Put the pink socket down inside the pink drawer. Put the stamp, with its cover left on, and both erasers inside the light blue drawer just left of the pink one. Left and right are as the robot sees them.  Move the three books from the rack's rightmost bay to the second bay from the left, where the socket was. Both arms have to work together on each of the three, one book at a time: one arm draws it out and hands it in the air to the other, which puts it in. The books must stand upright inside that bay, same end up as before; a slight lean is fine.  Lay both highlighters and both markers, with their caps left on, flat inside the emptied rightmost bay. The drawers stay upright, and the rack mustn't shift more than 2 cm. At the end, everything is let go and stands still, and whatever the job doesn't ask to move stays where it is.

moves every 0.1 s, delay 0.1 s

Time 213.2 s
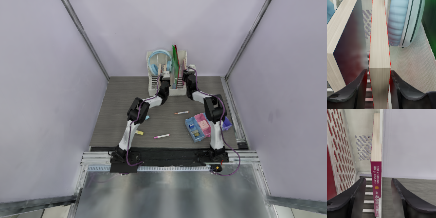C560 R543690448496499600600500504033 L501699444499496600600498501026

R496498504 L499508499496499502511
R496495503 L498508499496499503511
R496494503 L498508500496499502509
R496495503 L498507499497499502500
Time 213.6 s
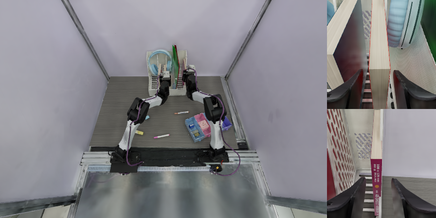C560 R543691449496499600600500504033 L501699444499496600600498501037

R497499501 L498505500
R497502500 L498502500
R498504499 L499499496
R498503499 L500497492
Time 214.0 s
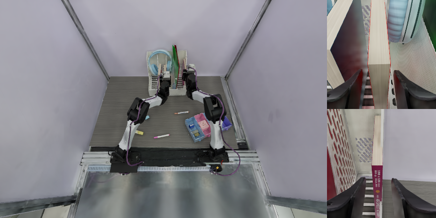C560 R543689450496498600600501504033 L501701443499499600600499501038

R498502499 L500493480
R498500499 L498490470
R499500501 L500477460
R500500503 L503462456505500497500
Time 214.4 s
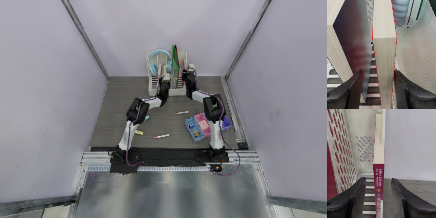C560 R542690450496498600600500504033 L499705438499504600600503501038

R500500503 L503459462507499496500
R500499506 L501462467507499496500
R501497507 L499470473506498497500
R501496508 L497480475503498498500
